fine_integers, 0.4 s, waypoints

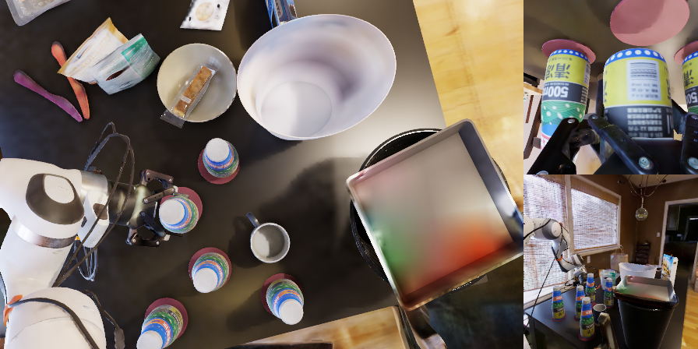R 523 96 102, -19 -79 -59, 98 -21 -3, 68. Camera 519 -25 1153, 8 -3 -100, -2 -100 3
52272,9552,10221,18529,15169,-9759,6822

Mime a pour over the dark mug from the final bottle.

53788,9909,6134,18072,15059,-9391,2834
